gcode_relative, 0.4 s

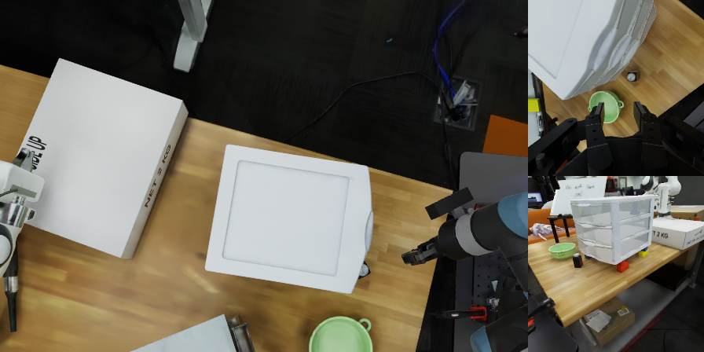R 363 -36 353, 32 28 -91, -68 -60 -42, 39. Camera 642 76 1491, 5 -15 -99, -96 -28 -1

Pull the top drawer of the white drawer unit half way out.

G91 G1 X11.9 Y-10.8 Z-10.1 A5.8 B-5.5 C-2.3 S26.6
